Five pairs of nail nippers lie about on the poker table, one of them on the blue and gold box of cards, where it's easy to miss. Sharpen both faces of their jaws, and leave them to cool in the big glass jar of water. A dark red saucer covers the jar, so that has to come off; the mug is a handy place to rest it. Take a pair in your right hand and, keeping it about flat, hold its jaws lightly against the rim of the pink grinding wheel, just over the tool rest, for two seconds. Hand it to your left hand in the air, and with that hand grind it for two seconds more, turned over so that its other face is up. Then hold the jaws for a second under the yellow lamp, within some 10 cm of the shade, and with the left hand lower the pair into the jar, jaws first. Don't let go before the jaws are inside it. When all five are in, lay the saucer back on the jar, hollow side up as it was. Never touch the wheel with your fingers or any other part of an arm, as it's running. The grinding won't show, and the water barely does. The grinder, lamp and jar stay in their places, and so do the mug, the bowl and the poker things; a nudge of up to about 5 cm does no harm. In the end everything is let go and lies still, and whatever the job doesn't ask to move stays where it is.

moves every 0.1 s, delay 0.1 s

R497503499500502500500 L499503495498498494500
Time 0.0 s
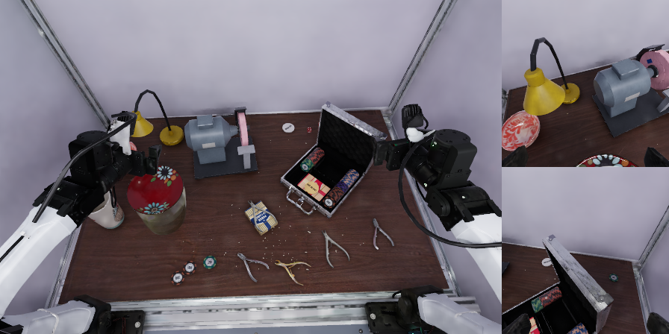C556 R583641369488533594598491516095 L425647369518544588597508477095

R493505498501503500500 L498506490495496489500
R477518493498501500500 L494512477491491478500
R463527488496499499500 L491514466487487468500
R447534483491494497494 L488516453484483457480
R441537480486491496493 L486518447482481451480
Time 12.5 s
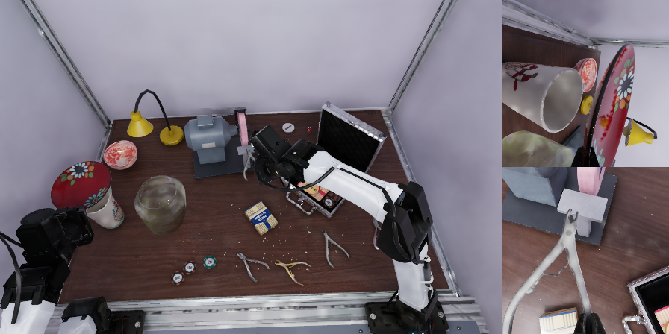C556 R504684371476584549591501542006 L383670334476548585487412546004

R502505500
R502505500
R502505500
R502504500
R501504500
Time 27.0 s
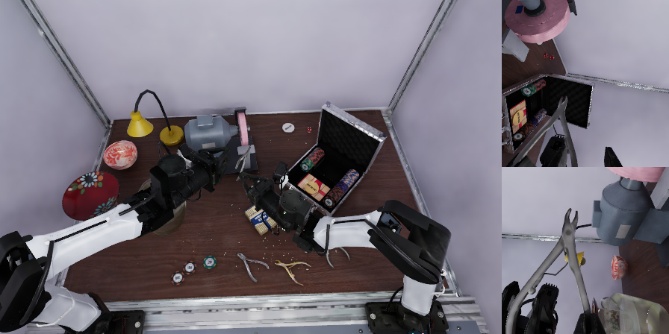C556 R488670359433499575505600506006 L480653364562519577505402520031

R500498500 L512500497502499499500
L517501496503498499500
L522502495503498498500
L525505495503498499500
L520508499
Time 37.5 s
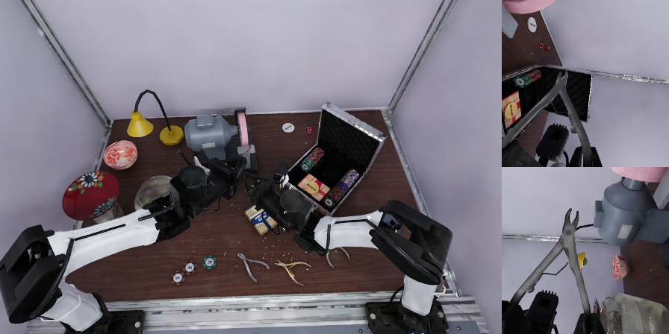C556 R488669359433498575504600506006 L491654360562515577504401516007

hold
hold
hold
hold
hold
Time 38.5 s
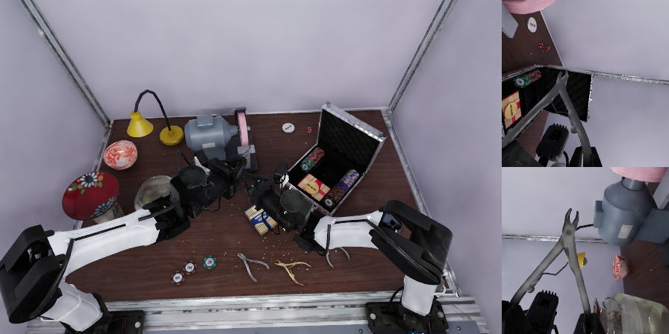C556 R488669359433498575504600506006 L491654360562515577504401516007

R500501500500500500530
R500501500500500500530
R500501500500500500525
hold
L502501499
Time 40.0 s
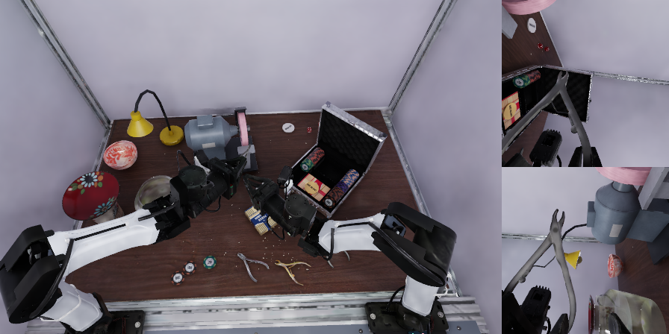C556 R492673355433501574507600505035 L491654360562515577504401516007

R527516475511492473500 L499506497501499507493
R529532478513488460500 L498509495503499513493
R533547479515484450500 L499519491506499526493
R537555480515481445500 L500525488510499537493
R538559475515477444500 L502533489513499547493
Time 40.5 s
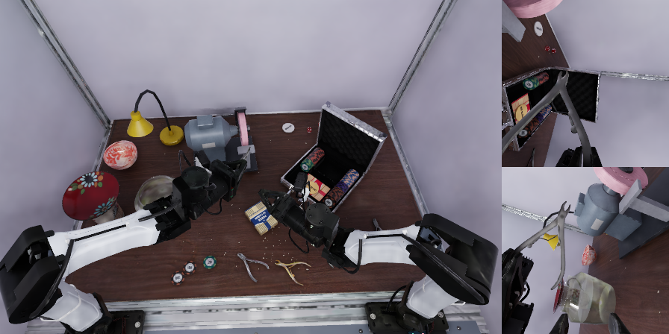C556 R504678347429514569537591520035 L491657358561520577515402514007

R538560470514474444500 L502542493515499554493
R538560463512469445500 L501552500515498559493
R540559459511466446500 L498557505516498562493
R541555453509463448500 L494554511516498563493
R543553447507461449500 L492548516517498563493
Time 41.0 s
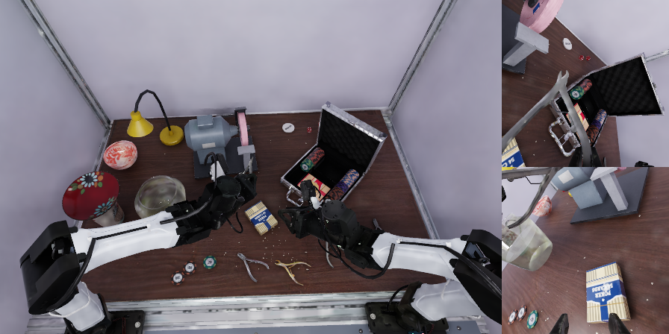C556 R519692339429544555570551550035 L497670356546539579566425499007

R540546439505459451500 L489540524517498561493
R538540434504457453500 L488535528517499560493
R530532433503456458500 L486527527514498552493
R520522434501454464500 L485520525512498545493
R510517449500460472500 L485511518508497531493
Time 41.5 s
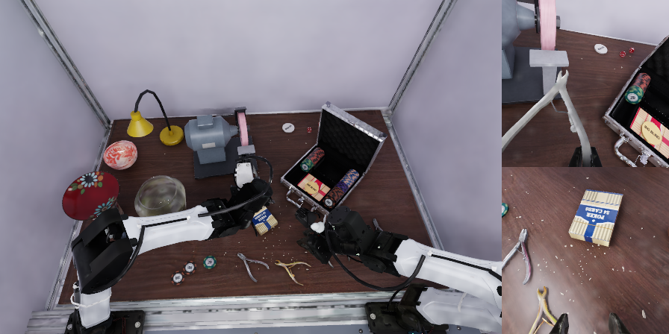C556 R530702321439573532555509583035 L499685364521547586597478488007

R506517463499468479500 L486505512505497521493
R505517476498479485500 L485502507503496514493
R504516484497487490500 L486501505503496510493
R503509489497493494500 L486503505502496508493
R500503492497495497500 L486504504502496507493
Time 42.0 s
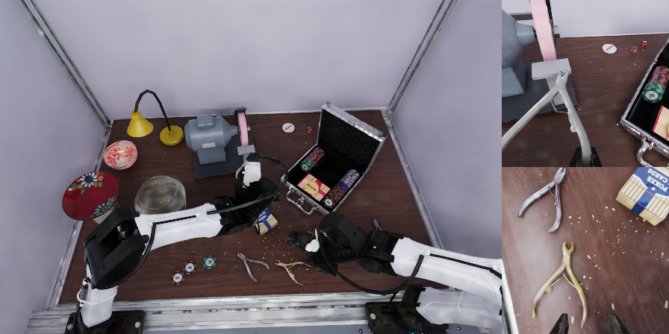C556 R532706312447583517529499596035 L499686367515545588599495486007

R500503492497496497500 L486504504501496507493
R500503492496497497500 L487504504501496506493
R500503492496497497500 L489505503500497505493
R500502493496498498500 L493505502500498503493
R501502495498498498500 L497505500
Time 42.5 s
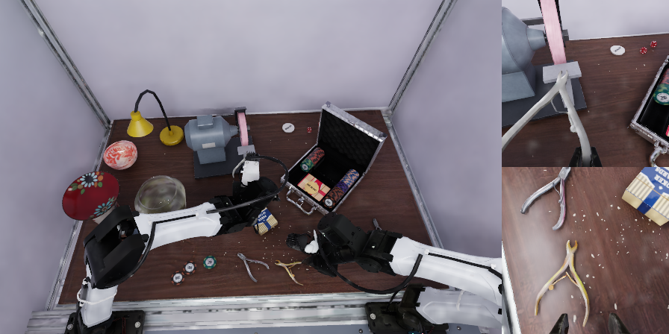C556 R532706311448584515526499597035 L496685368510545589599500489007

R501501497 L499504499
L500503498
L500503498
L500502498
L501502498
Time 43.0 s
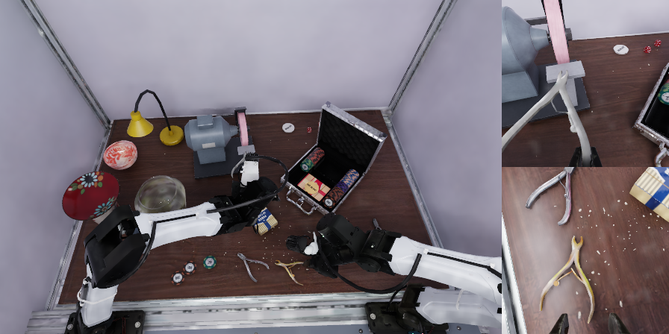C556 R532707310450585512525500597035 L496686368508545589599501490007

hold
hold
hold
hold
hold
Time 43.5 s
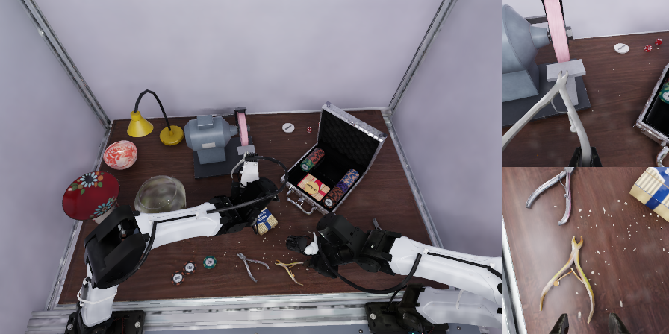C556 R532707310450585512525500597035 L496687368508545589599502490007

hold
hold
hold
hold
hold
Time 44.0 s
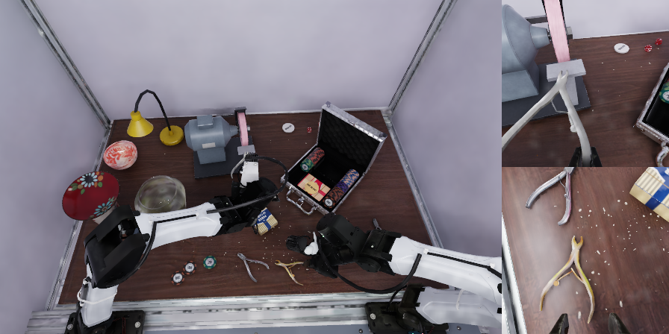C556 R532707310450585512525500597035 L496687368508545589599502490007

hold
hold
hold
hold
hold
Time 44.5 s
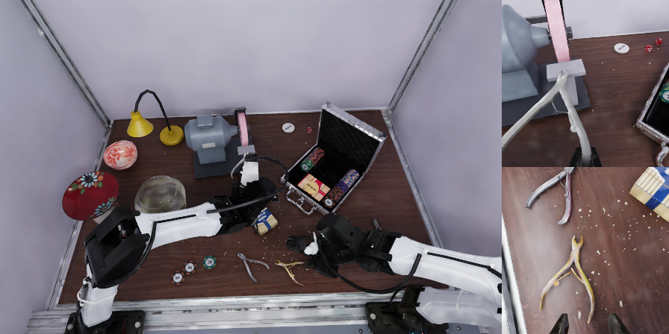C556 R532707310450585512525500597035 L496687368508545589599502490007

hold
hold
hold
R499502502500500501500 L502498504501500499493
R497503503501499502500 L503497508502500498493
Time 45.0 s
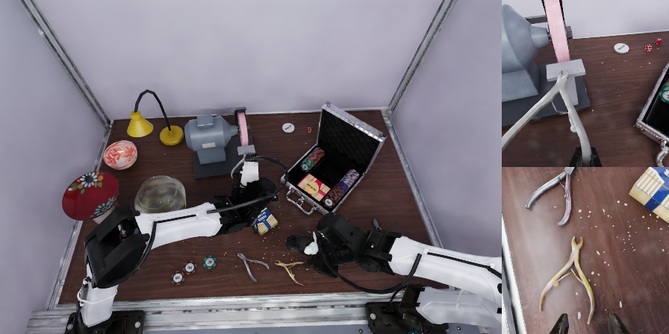C556 R532707310449585513525500597035 L496687368508545589599502490007

R497511504501498503500 L504496516503501497493
R498517505501497503500 L505496524505501496493
R501528503500497502500 L503497528505500496493
R505536500 L501496528505499497493
R506534498 L502493522504500497493
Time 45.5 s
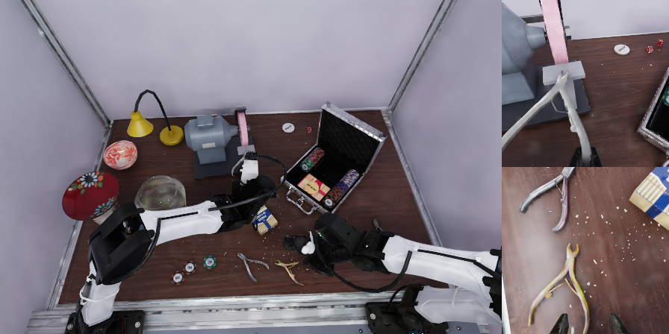C556 R530711312447584513522499598035 L495689372509544589599501490007

R506529497499499500500 L504489517504501497493
R505518497 L506486516504501496493
R505512497498500500500 L505486516504500496493
R506508496 L504488517504500496494
R506507496 L504490517504500497493
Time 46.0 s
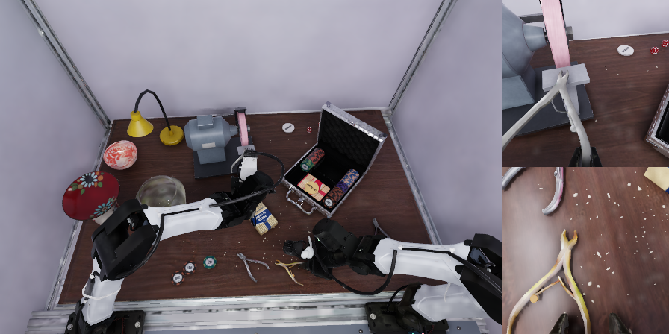C556 R531719312447584512521499598035 L495691375509544589599501490007

R507507495 L504490516503500497493
R507507495 L504489515503500497493
R507507495 L504488513503500497494
R506506496 L503488511503500497493
R505505496 L503488510503500497493
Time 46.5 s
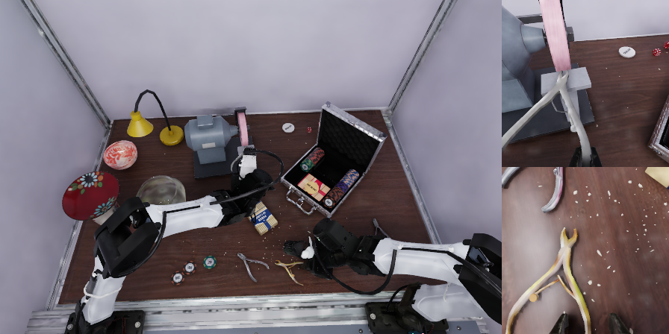C556 R531719311447584512521500598035 L495692378509543590599501490007

R504504497 L502488510503500497493
R504504497 L501488509503500497493
R504504497 L501488509503500497494
R504504497 L501488509503500498494
R504504497 L501489508503500498493
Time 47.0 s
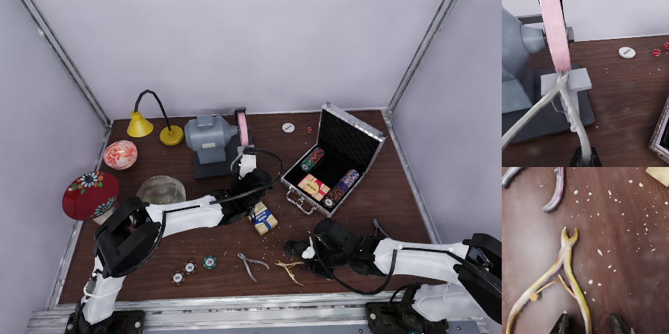C556 R531719311446584511521500598035 L495692378509543590599500490007

R504504497 L501489508503500498494
R504504497 L501489507503500498493
R505504498 L501490506503500498494
R505504498 L502491504502500498493
R504504498 L502491504502499497493
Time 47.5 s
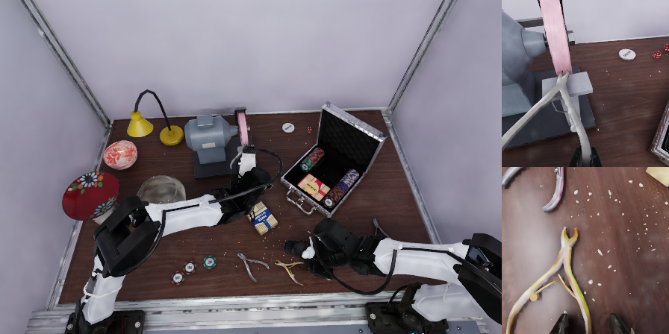C556 R531719311446584511521500598035 L494691379510543590599501489007

R504504497 L501492504502499497493
R504504497 L500493503
R504504498 L499496502
R504504498 L499496502
R504504498 L499496502
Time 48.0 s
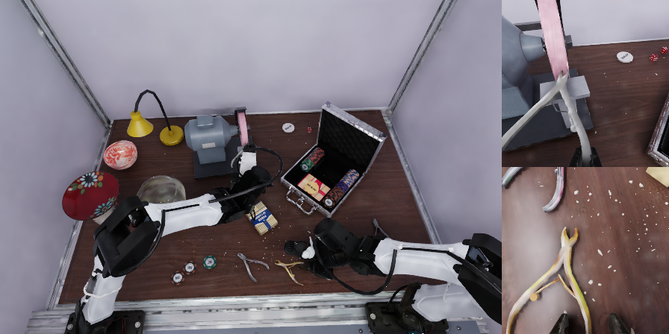C556 R531719311446584511521500598035 L495690379510542590599500489007

R504504498 L499497502
R504504497 L499497502
R504504497 L499497502
R504504498 L499498502
R505504498 L499498502
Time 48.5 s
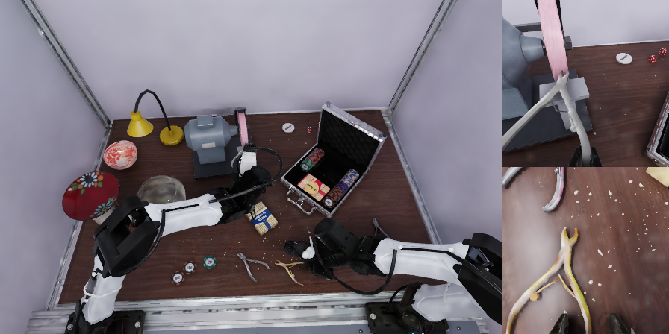C556 R531719311446584511521500598035 L495690379511541590599499489007

R505504498 L498498501
R504504497 L498498501
R504504498 L498498501
R504504498 L498498501
R505504498 L498499501
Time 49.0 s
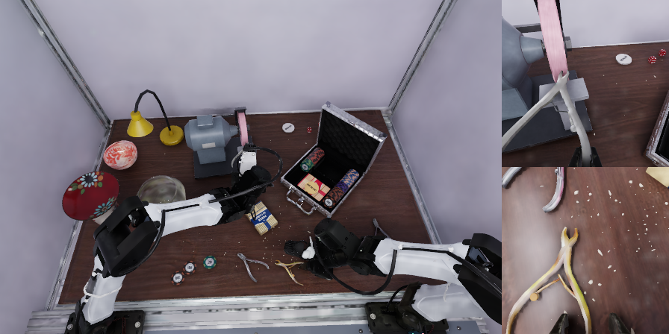C556 R531719311446584511521500598035 L495689380511541591599499489007

R504504498 L498499501
R504504498 L498499501
R504504498 L498499501
R505504498
R505504498 L498499501
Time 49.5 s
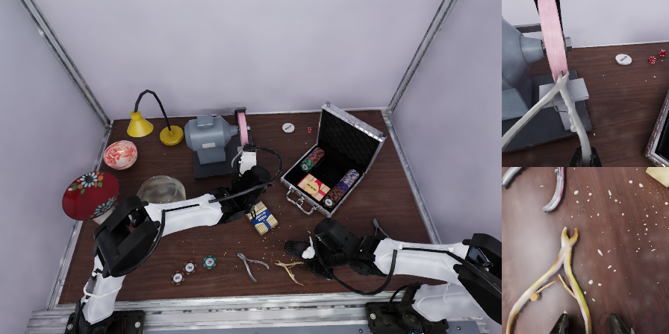C556 R531719311446584511521500598035 L495689380511541591599499489007

R505504498
R504504498
R504504498
R505504498
R505504498
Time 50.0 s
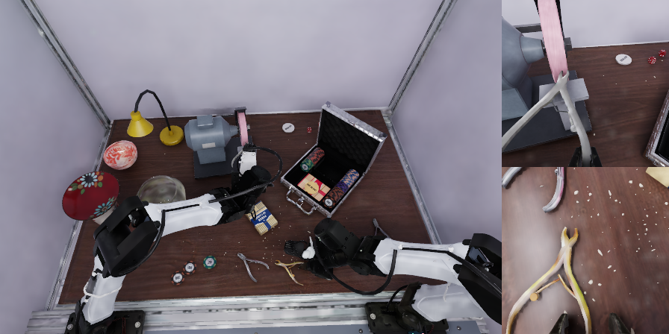C556 R531719311446583511521500598035 L495689380511541591599499489007

R505504498
R504504498
R504504498
R504504498
R505504498
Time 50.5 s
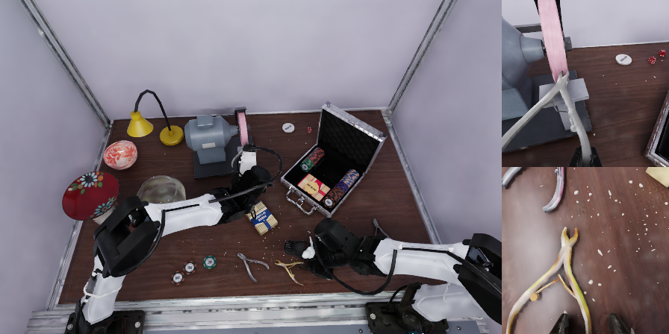C556 R531719311446583511521500598035 L495689380511541591599499489007

R505504498
R504504498
R504504498
R504504498
R505503498
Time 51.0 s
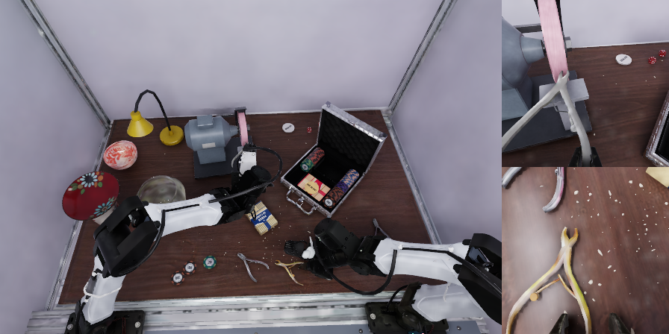C556 R531719311446583511521500598035 L495689380511541591599499489007

R505504498
R505504498
R504504498
R504504498
R504504498
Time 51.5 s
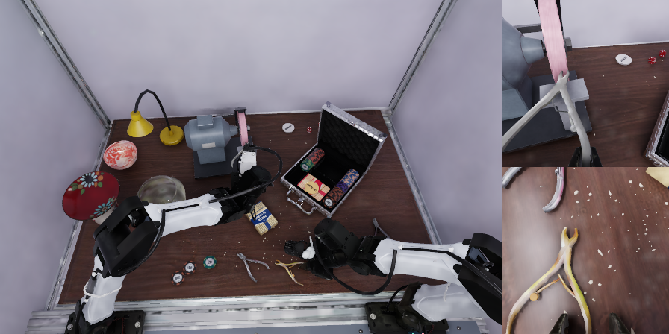C556 R531719311446583511521500598035 L495689380511541591599499489007

R504503498
R505504498
R505504498
R505504498
R504503498
R504503498
R504504498
R504503498
R505504498
R505504498
R505504498
R504503498
R504503498
R503503499
R503503499
R503503499
R503502499500501498465
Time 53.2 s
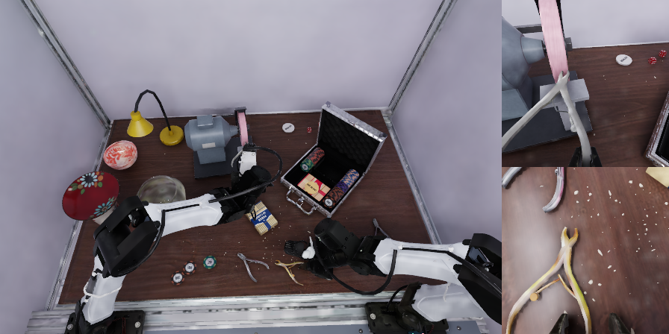C556 R531719311446583511521500598035 L495689380511541591599499489007

R504502499500501498465
R503501499499501498480
R503501500500501498495
R503501500500501498495
R503501500500501498495
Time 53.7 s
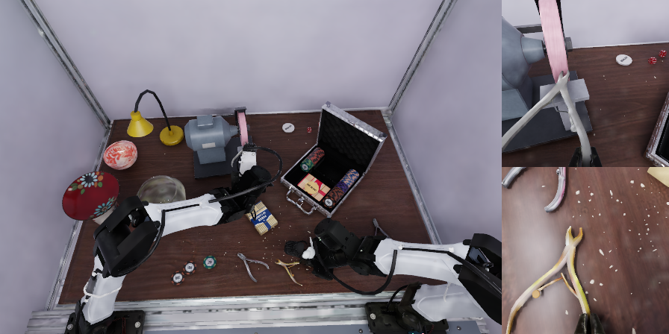C556 R531719311446583511521501598005 L495689380511541591599499489007

R503501499
R504501499 L499501500
R505500498499500497495 L498498495499500501494
R506500497498500497495 L497495490
R503488503498501497496 L486487478495502503494
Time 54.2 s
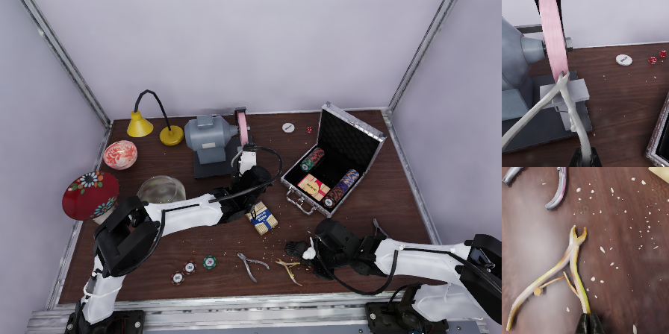C556 R532719311447584510521501598005 L495689380511541591599499489007

R500477509498502497496 L475480465492505504494
R489464531499512498496 L455477455486509506494
R475451553503520502496 L446483448480515507494
R460443575507529506496 L444499444475521509494
R451441586509535508496 L445515442471525510494
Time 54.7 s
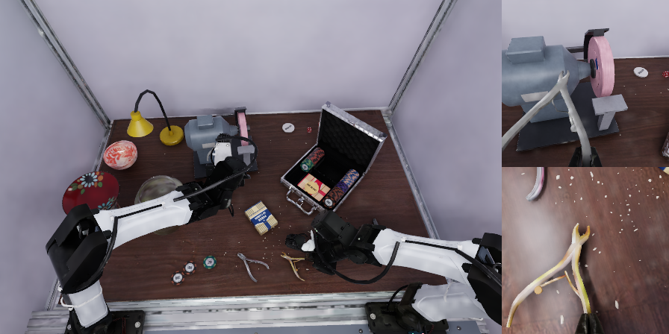C556 R534715315459590510531504595005 L476671374506542591600497494007

R452443588509538508496 L445528443468528512494
R455443587508539508496 L447533444466530513494
R457441587509540508496 L448533447467531511494
R459439587509539508496 L450532449467531509494
R460441587510535509496 L456533456471529507493
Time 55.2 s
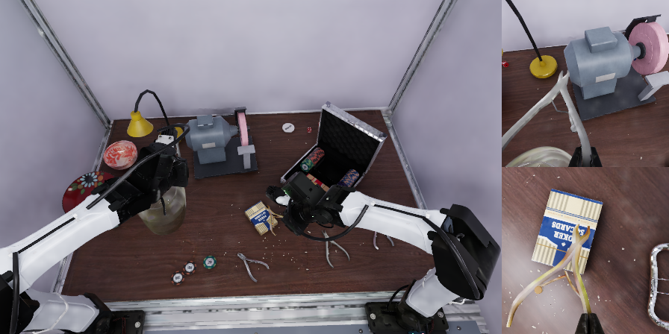C556 R519701342470591528566499575005 L442663366511558581599501487007

R462443587509531509496 L464534464475526505494
R468453580509521510496 L484536472479523502494
R471462573509512510496 L500537478482520499494
R480472552509506510496 L520536479485520498494
R483474539510503510496 L529533479486519497494
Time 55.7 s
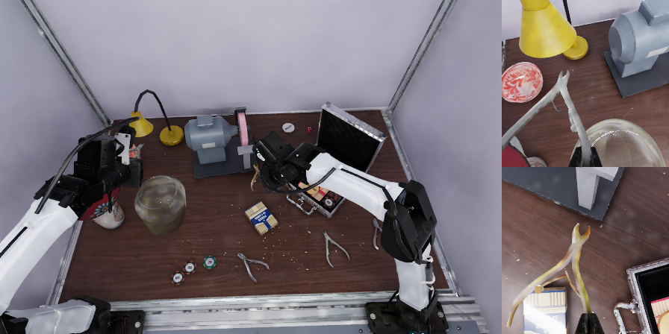C556 R509691368479590538585497553005 L417662363509568573598505483007

R484473526510501510496 L533532478487519496494
R481468522511500511496 L533530479487517496494
R479467522512500512496 L532530479487517496494
R479468522512500512496 L531530480487516496494
R479469522511500512496 L528527481488515496494
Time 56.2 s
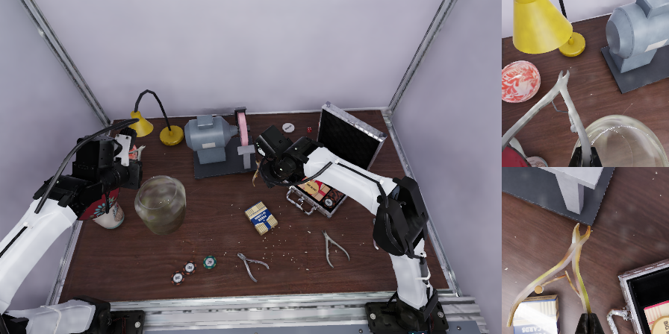C556 R510692371481591538586496551005 L418664362511570570598505479007

R479469522512500512496 L526520485491512495494
R480471521511500511496 L520512491494509495494
R483478518509500510496 L514505495497506496494
R487483514507500507496 L508500499499503497494
R490489510505500506496 L504498500
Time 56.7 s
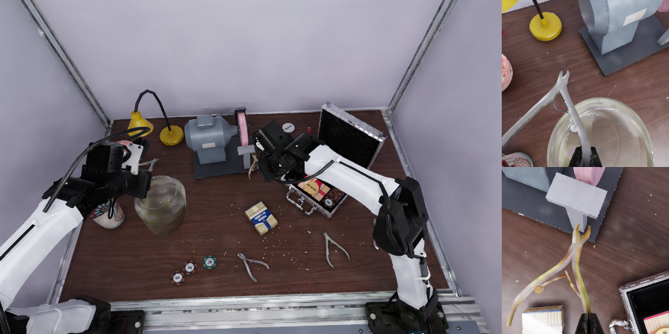C556 R507687374476587543586498551005 L424671358520576562595500468007

R493493506503500504496 L502498501
R496497503502500502496 L500498502
R498499501 L500498502
L499498502
L499498502
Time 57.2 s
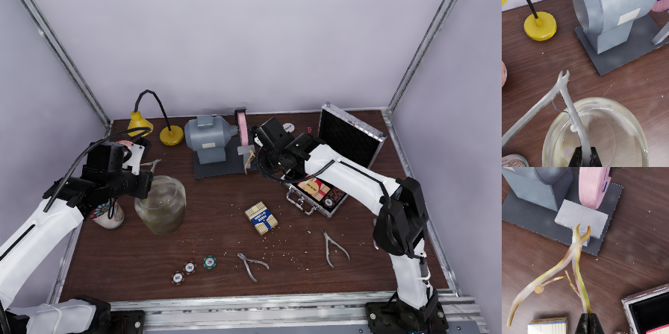C556 R504684377472584547586500551005 L425671358522576561594499467007

R501501499 L499498502
R501502498 L499498502
R501502499 L499498502
R501502499 L499498502
R501502499 L499498502
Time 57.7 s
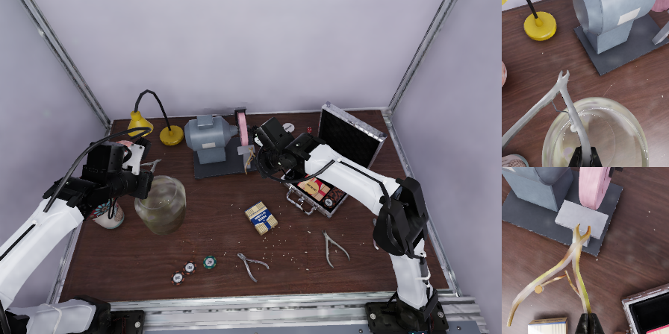C556 R504684377472584547586500551004 L425671358522576561594499467007

R501502499 L499498502
L499498502
R501502499 L500498501
R501501499 L500498501
R501501499 L500498501
